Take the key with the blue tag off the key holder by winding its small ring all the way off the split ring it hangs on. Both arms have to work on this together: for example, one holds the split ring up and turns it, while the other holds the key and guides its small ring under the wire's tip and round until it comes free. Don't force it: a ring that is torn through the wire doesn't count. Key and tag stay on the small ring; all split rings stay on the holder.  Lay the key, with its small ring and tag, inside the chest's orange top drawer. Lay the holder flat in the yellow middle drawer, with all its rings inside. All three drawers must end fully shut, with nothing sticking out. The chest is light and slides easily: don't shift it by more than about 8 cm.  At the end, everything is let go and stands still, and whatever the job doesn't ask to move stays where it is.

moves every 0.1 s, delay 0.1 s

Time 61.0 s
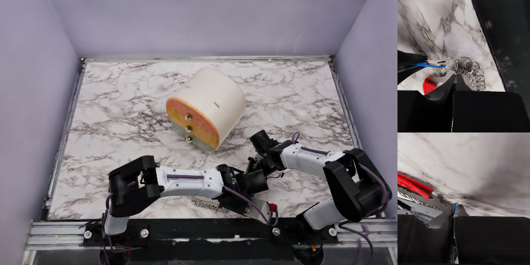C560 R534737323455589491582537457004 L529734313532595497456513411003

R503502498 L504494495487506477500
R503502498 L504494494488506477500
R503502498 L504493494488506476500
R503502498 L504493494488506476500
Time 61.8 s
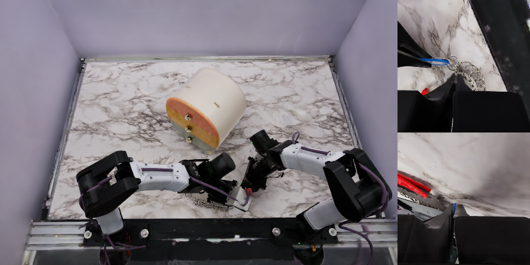C560 R534737324455589491582538456004 L528733314566572479457513411003

R503502498 L502494491495504493500
R503502498 L502494491496504496500
R503502498 L502495491496503496500
R503502498 L501495492497503497500
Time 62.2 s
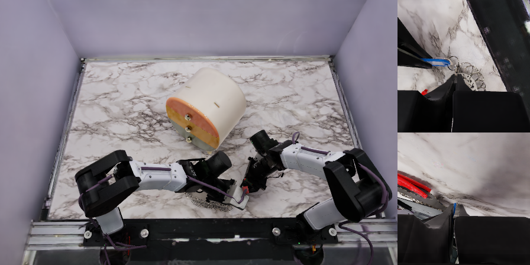C560 R534737323455589491582537456004 L528732314570567475457512411003

R502502499 L501495493497503497500
R502502500 L501496493497503498500
R501502500 L500496494497502498500
R501502500 L500497494498502499500
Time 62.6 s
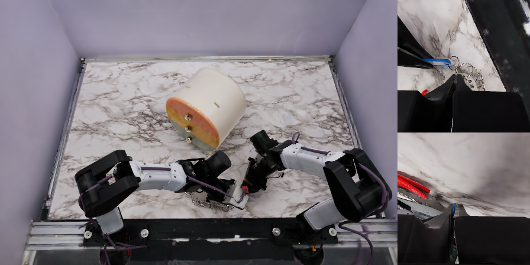C560 R534737323455589490582537456004 L528732314571566474456512411003

R501502500 L499497495
R502502500 L500497495
R501502500 L500498496
R501502500 L499499496
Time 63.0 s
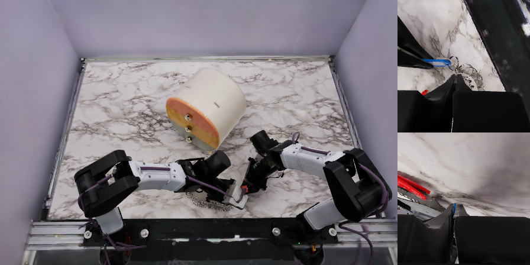C560 R534737323455589490582537456004 L528731314571565474456512411003

R501502500 L499499496
R501502501 L499499497
R501502501 L499500497
R501502501 L499500497
R501502501 L499500497
R501502501 L499500497
R501502501 L499501497501500505500
R500502500 L499501497503499509500
R500502499 L500502497507498516500
R499502499 L502503499511497521500
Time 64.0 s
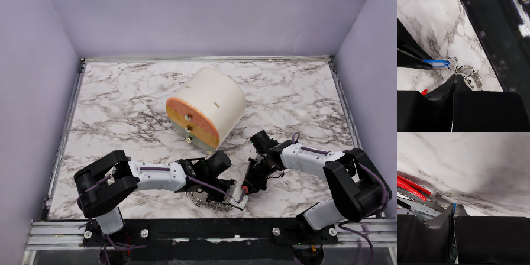C560 R534737322455589489582536456004 L528731313570567473455511411003

R499502500 L500507501513496526500
R499503502504501499497 L499511503514496528500
R498502504505501499497 L498514506515495529500
R498501507505501500497 L496514508516494529500
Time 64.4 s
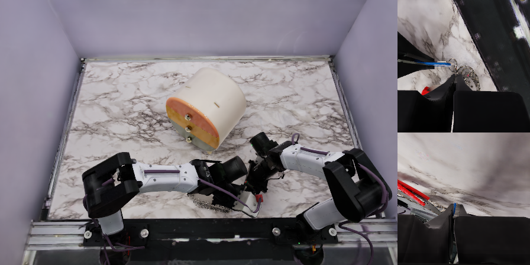C560 R535738320456589486583534456004 L530730310555581479452510413003

R496499509505502500497 L494515510518493530500
R495498508505501501497 L493514511518492530500
R494497507505501502497 L492515511519492530500
R493496507504501503497 L490515511519493531500
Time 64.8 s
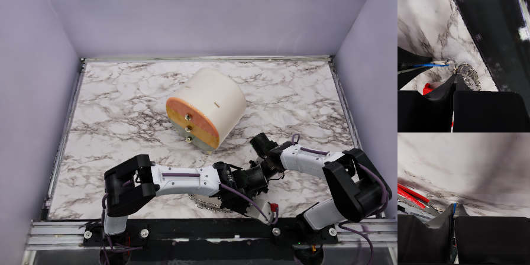C560 R536739320459590488584532456004 L532732310535593489452508413003

R492496506503501504497 L489514511520493531500
R492495505502501504497 L488514511521494531500
R492496504501501504497 L488513511520494529500
R493496503501501504497 L488512511520495528500
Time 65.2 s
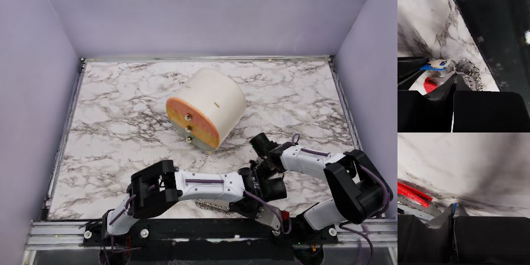C560 R536739321460591490584533457004 L533734310512599501453507412003

R494496503500501504497 L489510511517496523500
R495496502500501503497 L490509510516498519500
R496497501 L491508509513499513500
R497497500 L492508508511499510500
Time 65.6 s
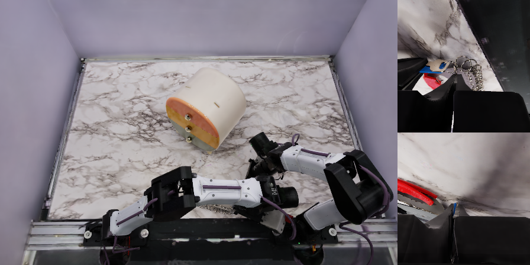C560 R535739322458591492583535457004 L533735311495599510454507411003

R498498499 L493508507509500508500
R500498498 L495509507509500507500
R500499498 L496509507508500507500
L496509507508500506500
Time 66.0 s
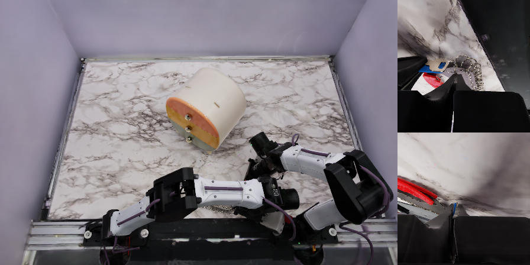C560 R534738322457590492582536456004 L532735311492599513455508411003

L497507506506500504500
L498504505504500502500
L498502504
L498502504
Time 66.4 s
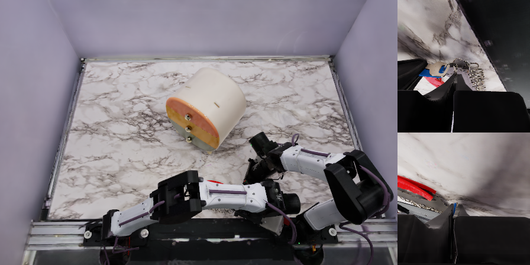C560 R534738322457590492582536456004 L531737312489598518454511412003

L498502503
L498501502
L499501502
L499501502
L499501502
L499501501
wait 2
